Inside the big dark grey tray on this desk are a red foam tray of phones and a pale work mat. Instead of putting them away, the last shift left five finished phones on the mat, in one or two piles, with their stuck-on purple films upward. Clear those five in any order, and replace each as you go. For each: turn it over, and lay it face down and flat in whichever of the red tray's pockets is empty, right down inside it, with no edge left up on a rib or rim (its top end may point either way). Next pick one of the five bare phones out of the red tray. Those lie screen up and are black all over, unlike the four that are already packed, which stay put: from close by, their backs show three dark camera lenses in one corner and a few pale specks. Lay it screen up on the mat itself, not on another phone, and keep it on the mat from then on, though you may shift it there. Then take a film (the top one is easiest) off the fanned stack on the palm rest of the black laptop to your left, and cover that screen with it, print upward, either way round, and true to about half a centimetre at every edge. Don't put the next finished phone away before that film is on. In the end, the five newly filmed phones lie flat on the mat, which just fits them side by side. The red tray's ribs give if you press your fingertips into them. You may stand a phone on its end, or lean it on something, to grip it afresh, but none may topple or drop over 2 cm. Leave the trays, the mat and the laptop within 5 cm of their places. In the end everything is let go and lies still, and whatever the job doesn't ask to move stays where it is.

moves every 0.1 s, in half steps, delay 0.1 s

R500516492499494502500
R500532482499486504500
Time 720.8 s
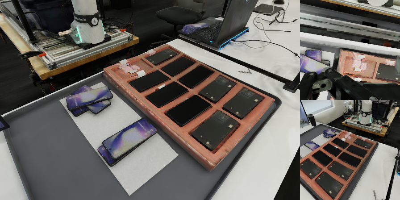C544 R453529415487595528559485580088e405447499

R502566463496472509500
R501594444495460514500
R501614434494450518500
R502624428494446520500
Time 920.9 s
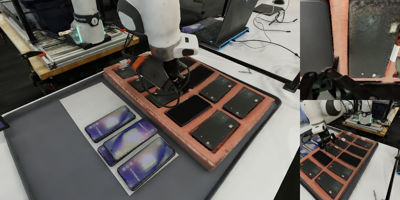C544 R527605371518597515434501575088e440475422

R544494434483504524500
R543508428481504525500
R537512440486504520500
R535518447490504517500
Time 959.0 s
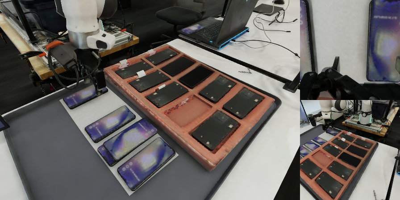C544 R457607369491599489433502574088e440456445

R600504392481506531500
R596512385479508534500
R595514381479508534500
R597514379477508534500
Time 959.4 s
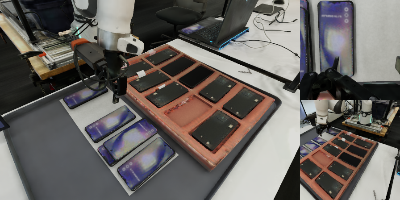C544 R475605353475594477435502576088e453463442

R595514381479506534500
R594514383479506532500
R581516397482504529500
R569518410484504526500
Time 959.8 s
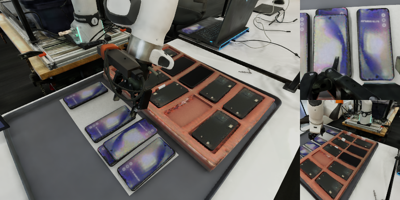C544 R487604339464588469436501577088e464471438

R550518433489504521500
R537518448492504516500
R521516468494504512500
R510516481498502509500
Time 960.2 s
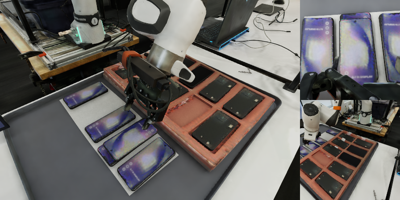C544 R494604331457583464437501578088e471479436

R504514493499502506500
R502514500
R500512502
R501512504
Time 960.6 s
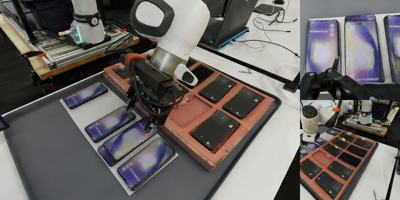C544 R494605330457582464437501578088e472481435

R503512503
R503510503
R502506501
hold
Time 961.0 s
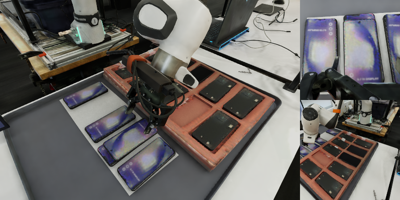C544 R494606330455582464437500578088e473482435

hold
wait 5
R493516496501498498500
R487528487501496498500
R487530487
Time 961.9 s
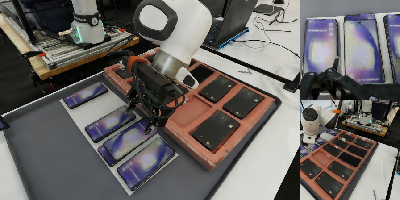C544 R493607329454581464438499578088e473483434

R487536480501494498500
R489538478501492496500
R492536475499492496500
R495530477499492496500
